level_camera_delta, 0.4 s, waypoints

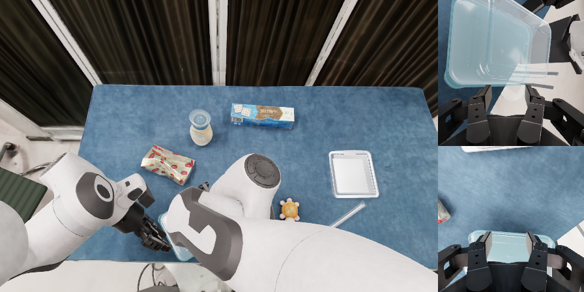R -39 763 118, -34 94 -8, 52 11 -85, 47. L -154 764 54, 54 75 -38, 45 -64 -62, 47. Camera 851, -1 92 39, 100 1 0

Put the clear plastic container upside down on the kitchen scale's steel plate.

R530490530497499501501 L550490530498499499501
